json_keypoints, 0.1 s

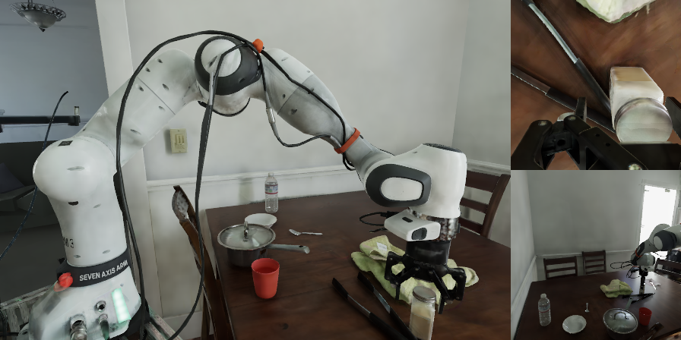R 475 -494 72, -2 3 -100, 25 -97 -4, 78. Camera -137 -623 498, 68 70 -22, 71 -71 -3
{"arm": {"points": [478.3, -497.5, 192.0, 463.0, -446.4, 73.9, 487.7, -541.0, 70.3]}}

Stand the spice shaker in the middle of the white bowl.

{"arm": {"points": [479.9, -500.5, 189.1, 466.5, -452.3, 69.4, 491.5, -547.7, 68.8]}}
